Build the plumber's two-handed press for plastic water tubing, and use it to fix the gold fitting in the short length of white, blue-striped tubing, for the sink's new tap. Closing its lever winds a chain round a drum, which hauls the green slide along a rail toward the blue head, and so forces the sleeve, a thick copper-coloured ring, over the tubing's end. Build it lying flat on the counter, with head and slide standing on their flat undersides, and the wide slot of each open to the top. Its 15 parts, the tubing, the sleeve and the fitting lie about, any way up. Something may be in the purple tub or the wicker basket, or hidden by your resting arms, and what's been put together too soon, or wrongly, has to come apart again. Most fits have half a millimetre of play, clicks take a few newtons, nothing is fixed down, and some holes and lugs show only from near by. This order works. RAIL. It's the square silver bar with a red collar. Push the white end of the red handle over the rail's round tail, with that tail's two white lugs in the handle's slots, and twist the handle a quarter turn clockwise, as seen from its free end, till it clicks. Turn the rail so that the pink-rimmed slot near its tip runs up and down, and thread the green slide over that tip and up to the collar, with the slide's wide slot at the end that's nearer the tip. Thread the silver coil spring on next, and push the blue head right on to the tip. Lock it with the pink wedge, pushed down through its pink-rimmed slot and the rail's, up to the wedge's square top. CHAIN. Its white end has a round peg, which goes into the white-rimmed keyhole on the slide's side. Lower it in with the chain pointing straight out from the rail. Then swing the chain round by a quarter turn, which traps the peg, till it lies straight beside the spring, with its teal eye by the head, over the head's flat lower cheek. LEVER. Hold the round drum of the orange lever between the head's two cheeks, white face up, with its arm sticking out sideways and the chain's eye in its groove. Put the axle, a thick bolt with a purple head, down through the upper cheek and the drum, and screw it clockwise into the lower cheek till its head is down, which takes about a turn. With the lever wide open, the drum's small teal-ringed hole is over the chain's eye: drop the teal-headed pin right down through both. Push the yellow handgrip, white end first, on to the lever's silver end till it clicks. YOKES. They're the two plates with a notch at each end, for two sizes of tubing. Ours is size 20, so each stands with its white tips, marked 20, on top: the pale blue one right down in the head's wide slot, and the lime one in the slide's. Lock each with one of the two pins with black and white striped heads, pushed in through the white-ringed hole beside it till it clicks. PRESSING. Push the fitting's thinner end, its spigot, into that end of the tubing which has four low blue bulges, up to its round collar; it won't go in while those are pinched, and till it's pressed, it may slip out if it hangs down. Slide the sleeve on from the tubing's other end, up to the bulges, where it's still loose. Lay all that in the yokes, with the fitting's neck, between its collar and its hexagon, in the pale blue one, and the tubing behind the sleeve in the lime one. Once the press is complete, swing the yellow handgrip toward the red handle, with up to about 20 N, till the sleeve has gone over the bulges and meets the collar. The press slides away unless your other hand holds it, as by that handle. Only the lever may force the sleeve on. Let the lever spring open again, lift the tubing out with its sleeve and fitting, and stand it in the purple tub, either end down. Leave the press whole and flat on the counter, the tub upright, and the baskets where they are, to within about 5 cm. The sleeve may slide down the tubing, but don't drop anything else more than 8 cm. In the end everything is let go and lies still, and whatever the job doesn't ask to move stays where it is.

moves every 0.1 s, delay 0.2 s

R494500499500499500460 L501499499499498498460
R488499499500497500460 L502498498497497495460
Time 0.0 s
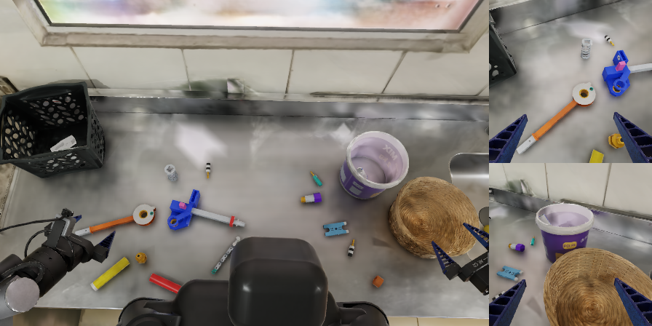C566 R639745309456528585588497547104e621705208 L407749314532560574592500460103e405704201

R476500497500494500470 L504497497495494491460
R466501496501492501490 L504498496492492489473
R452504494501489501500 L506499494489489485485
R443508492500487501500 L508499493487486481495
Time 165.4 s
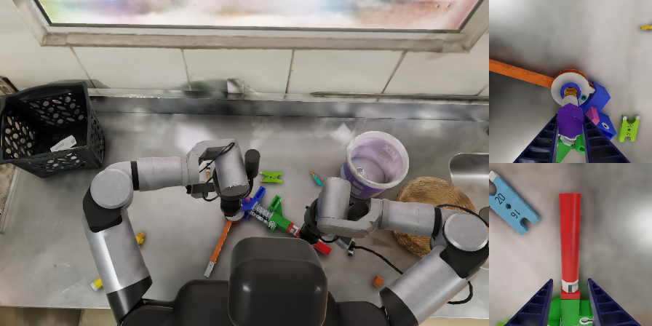C566 R551782316501600500447500415045e615696294 L496772335497600500505500600028e435687315

R500523499
R500520498e497503504
R500513499e497499503
R500507500
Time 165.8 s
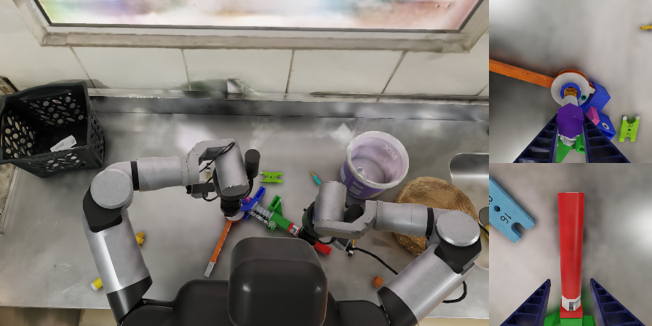C566 R551791316501600499447500415048e614699295 L496772335497600500505500600028e435687315

R499502501
hold
hold
hold
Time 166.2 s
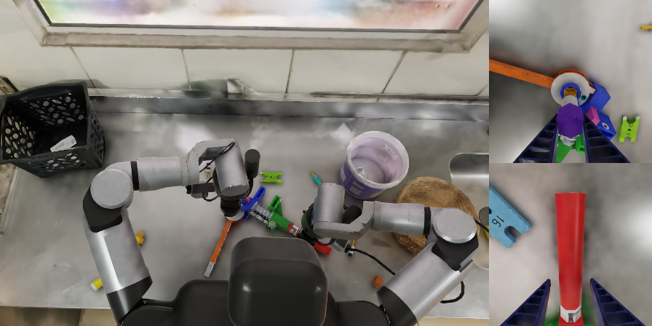C566 R552793316501600499447500415048e614699296 L496772335497600500505500600028e435687315

R500501500500500500460
R500500500500500500460
R500500500500500500467
R500500500500500500478
R500500500500500500478
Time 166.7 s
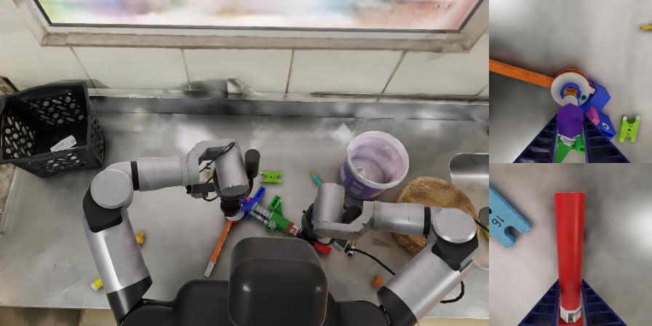C566 R552793316501600499447500415024e614699296 L496772335497600500505500600028e436687315

R500500500500500500478
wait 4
L500502501
L501504501500499500490
L501505500
L501506501
L500506501
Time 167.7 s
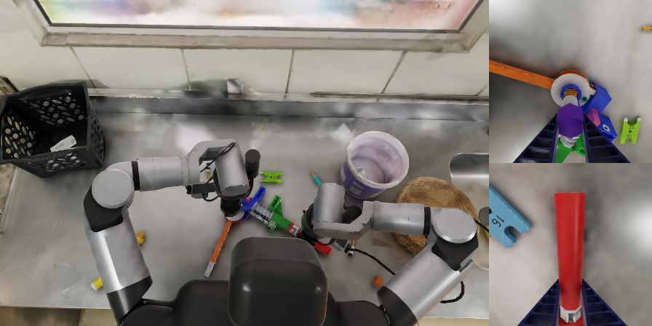C566 R552793316501600499447500415024e614699296 L496773335496600500504501600028e436687315

L501506500
L501505500
L501505500
L500505500
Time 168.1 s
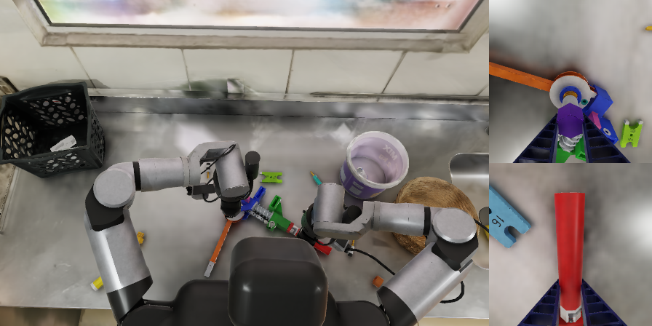C566 R552793316501600499447500415024e614699296 L496776335496600500504501600028e436688315

L501506500
L501505500
L501503500
hold
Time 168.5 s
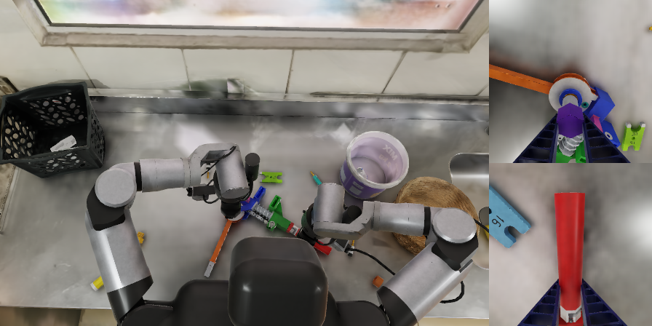C566 R552793316501600499447500415024e614699296 L496778335496600500504500600028e436689316

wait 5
L500502500
L500504500
L500506500
L500507500
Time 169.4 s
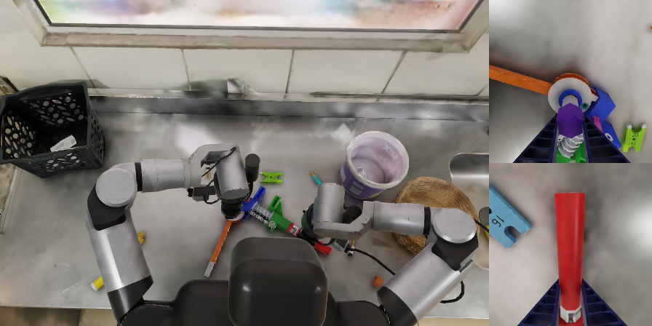C566 R552793316501600499447500415024e614699296 L496779335496600500504500600028e436690316

L500508500
L500508500
L500505500
L500503500
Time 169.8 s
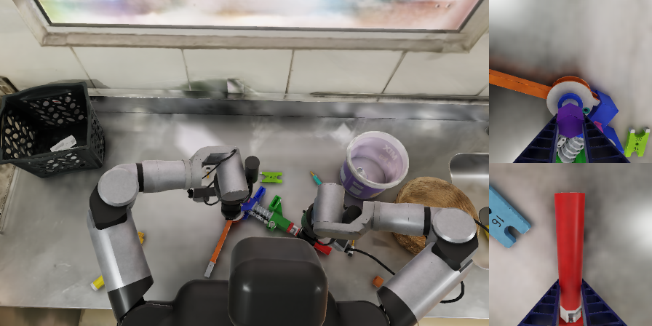C566 R552793316501600499447500415024e614699296 L496782335496600500504500600028e436691316

hold
hold
hold
hold
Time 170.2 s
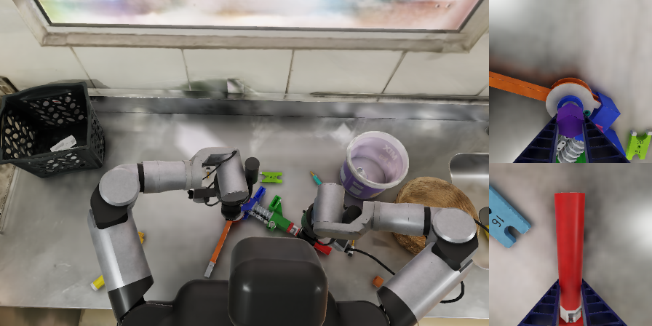C566 R552793316501600499447500415024e614699296 L496782335496600500504500600028e437692316

L500501500
L500502500
L500502500500511501490
L500502501500522501490
L500502501500536500490
L500502501500547500490
L500502501500550500490
L501502501500550500490e499514502
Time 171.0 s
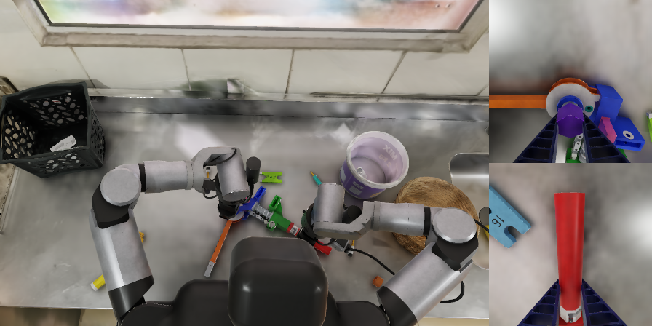C566 R552793316501600499447500415024e614699296 L496783336496600502553500585028e437693317

L501502501500551500490e498515502
L501502501500550500490
L501502501500550500490
L501502500500550500490
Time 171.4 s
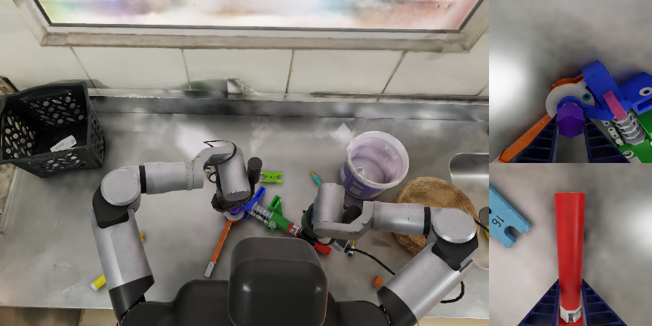C566 R552793316501600499447500415024e614699296 L497783336498600504594500533028e437697317

L501502500500550500490
L501502500501551500490e499511501
L501502500501551500490e498513500
L501502499500550500490
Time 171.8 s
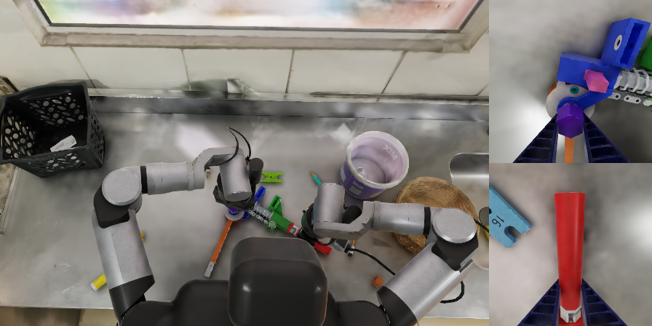C566 R552793316501600499447500415024e614699296 L497783336502600504587500450028e437698317

L501502499500550500490
L500502499500550500490
L500502499500550500490
L500502499500550500490
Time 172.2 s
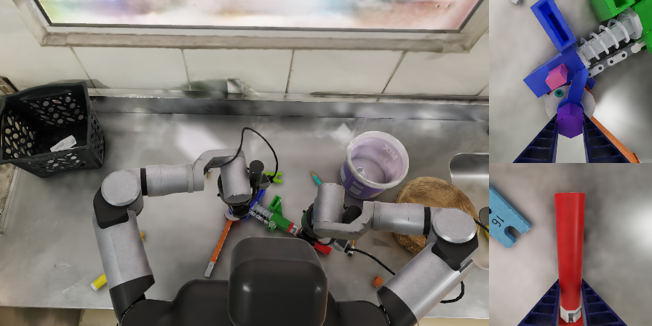C566 R552793316501600499447500415024e614699296 L497784335504600502528500404028e436701317

L500502499500550500490e497511499
L499502499500550500490e496512499
L499502499500539500490
L499502499500528500490
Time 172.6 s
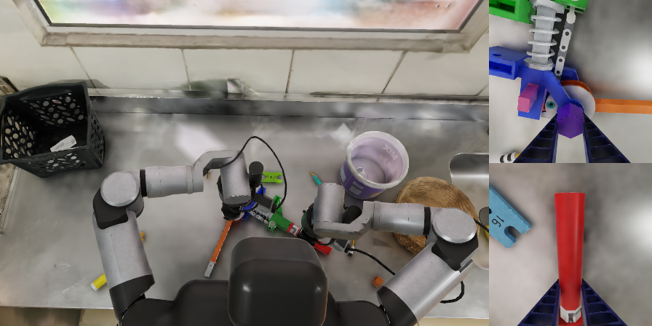C566 R552793316501600499447500415024e614699296 L497784335504600499462500408028e436703317

L500502500500515500490
L500501500500504500490
hold
hold
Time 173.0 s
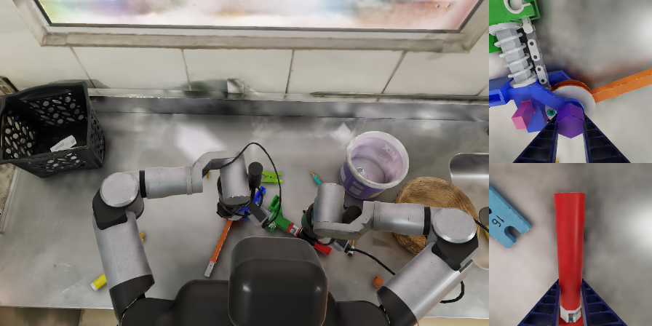C566 R552793316501600499447500415024e614699296 L497784335503600497433500426028e435704317

L500501500500500500517
L500501500500500500517
L500501500500500500514
hold
hold
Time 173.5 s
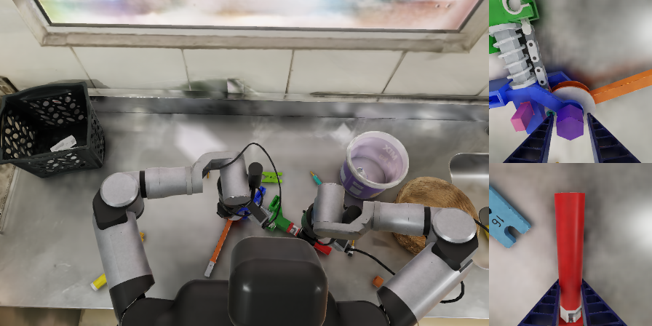C566 R552793316501600499447500415024e614699296 L497785335503600497433500426043e435704317

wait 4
L500500500500490500500
L500500501500480500500
L500500501500467500500
L500500501500457500500
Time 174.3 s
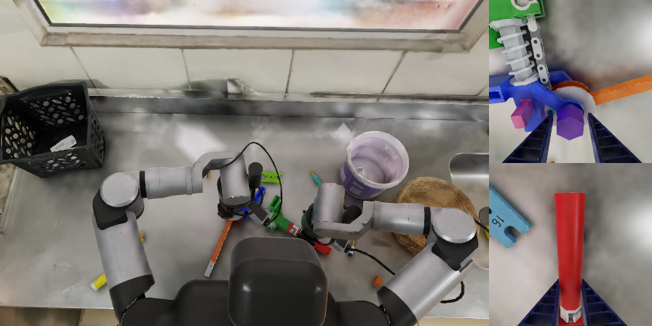C566 R552793316501600499447500415024e614699296 L497785335504600498445500417043e436704317

L500499501500455500500
L500499501500455500500
L500499501500455500500e500509500
L500500501500455500500e500511500
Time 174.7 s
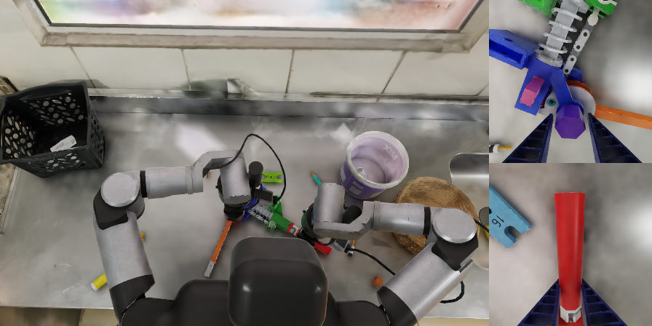C566 R552793316501600499447500415024e614699296 L497785335504600500509500400043e436705317

L500501499500454500500
L499500500500454500500
L500500500500455500500
L499500500500455500500
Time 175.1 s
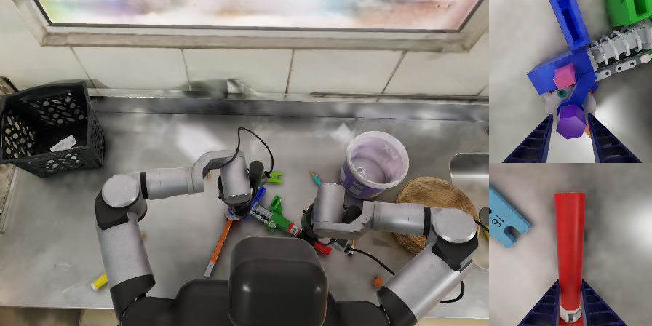C566 R552793316501600499447500415024e614699296 L497785336503600504571501430043e436707317

L499500500500454500500
L498500500500454500500
L498500500500455500500
L499500500500455500500
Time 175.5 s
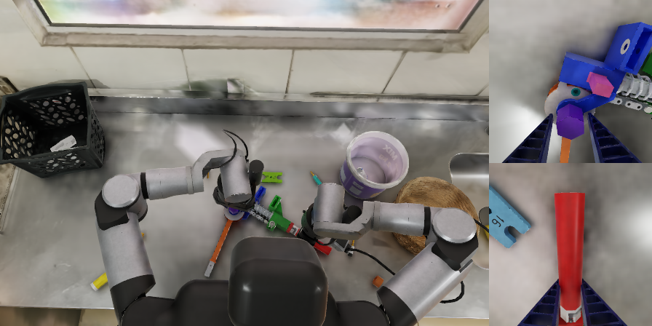C566 R552793316501600499447500415024e614699296 L497785336500600505600501492043e436708317

L499499499499454500500
L498499499499454499500e497507499
L499500499500464500500e497506499
L499501499500474500500
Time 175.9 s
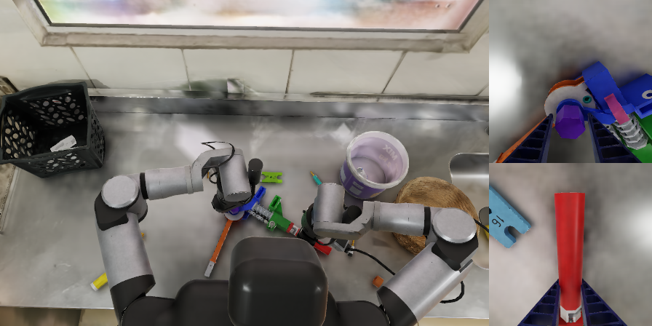C566 R552793316501600499447500415024e614699296 L497784336497600503582500557043e436709317

L500500499500488500500
hold
hold
hold
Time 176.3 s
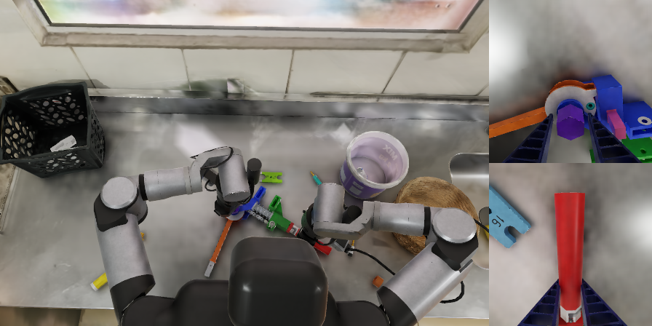C566 R552793316501600499447500415024e614699296 L496785336497600503567500574043e435710317

L500499500500500500460
L500500500500500500460
L499500500500500500470
L499500500500500500473
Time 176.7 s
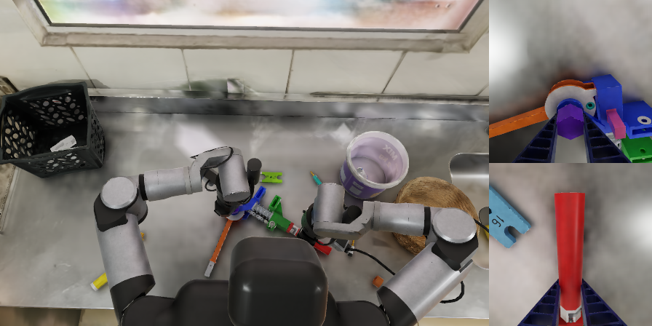C566 R552793316501600499447500415024e614699296 L496785336497600503567500574028e435710317

L500500500500500500473
L500500500500500500473
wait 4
L500500500500511500490
L500500500500521500490
L501500501500535500490
L501500501500547500490
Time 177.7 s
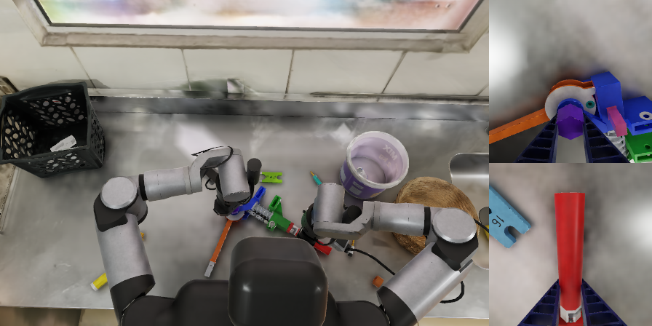C566 R552793316501600499447500415024e614699296 L496785336497600503575500566028e435710317

L501501501500549500490
L502501500500549500490
L502500500501549500490
L502500500501550500490
